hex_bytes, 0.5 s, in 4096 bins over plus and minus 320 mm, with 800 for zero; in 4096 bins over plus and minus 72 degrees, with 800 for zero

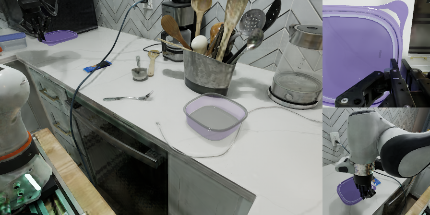R -550 297 970, 1 100 2, -64 2 -77, 11. Camera 430, -1 58 81, 100 2 0

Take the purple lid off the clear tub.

4D97F491D8007FC7E0FEB
